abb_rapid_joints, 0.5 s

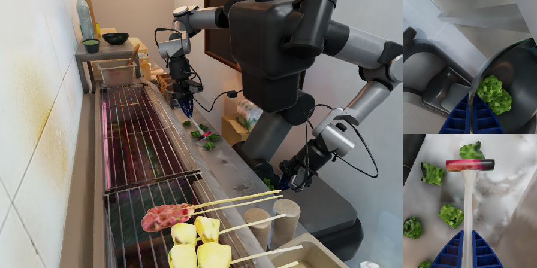R joints -64 -71 71 -124 96 -65 41, 256 -151 126, -11 24 -96, 91 42 0, 9. L joints 61 26 -7 -117 -123 -33 -105, 15 236 -57, 34 -30 -89, 67 -59 45, 3. Camera 552 832 583, -30 -83 -48, -94 34 -1
T_ROB_R: MoveAbsJ [-63.5,-71.4,70.9,-124.2,96.0,-65.5,41.0], vmax, fine, tool0;
T_ROB_R: g_MoveTo 9.5;
T_ROB_L: MoveAbsJ [60.5,26.2,-6.5,-116.6,-123.3,-33.2,-105.2], vmax, fine, tool0;
T_ROB_L: g_MoveTo 3.3;

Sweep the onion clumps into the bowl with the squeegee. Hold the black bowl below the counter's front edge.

T_ROB_R: MoveAbsJ [-61.2,-69.3,73.5,-121.9,102.1,-64.3,42.6], vmax, fine, tool0;
T_ROB_R: g_MoveTo 0.0;
T_ROB_L: g_MoveTo 0.0;
